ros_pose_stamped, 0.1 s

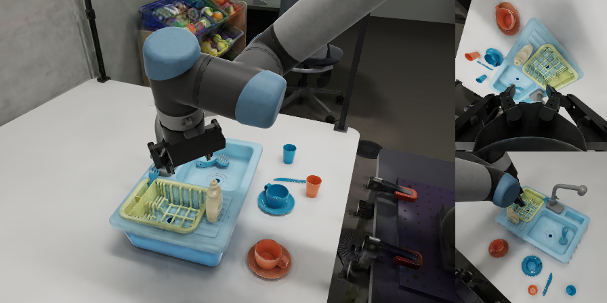R 565 74 225, 15 -34 -93, 68 72 -15, 70. Camera 282 541 642, 31 -75 -59, -92 -39 0
pose: {position: {x: 0.5648, y: 0.0744, z: 0.2250}, orientation: {x: 0.350, y: 0.918, z: -0.132, w: 0.134}}
gripper: {position: 0.0702}

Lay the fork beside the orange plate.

pose: {position: {x: 0.6522, y: 0.0742, z: 0.2103}, orientation: {x: 0.424, y: 0.881, z: -0.146, w: 0.149}}
gripper: {position: 0.0703}
